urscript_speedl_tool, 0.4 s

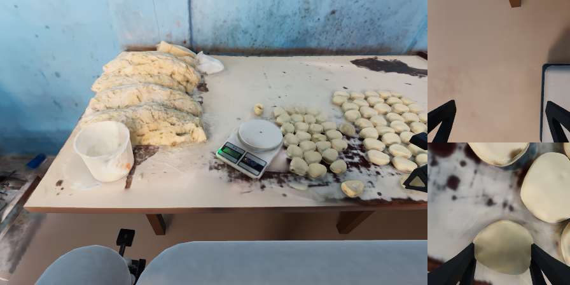R 561 498 329, -11 95 29, 93 0 36, 50. L -281 742 175, -22 92 32, 97 24 -1, 89. Base. Camera 515, 0 72 70, 100 0 0

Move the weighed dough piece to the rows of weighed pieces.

speedl(in_tool([0.000, 0.002, 0.000, -0.01, 0.00, 0.00]), a=5) # right
rq_move(71) # right
speedl(in_tool([0.000, 0.000, 0.000, 0.00, 0.00, 0.00]), a=5) # left
rq_move(2) # left
set_base([0.000, 0.000, 0.000])
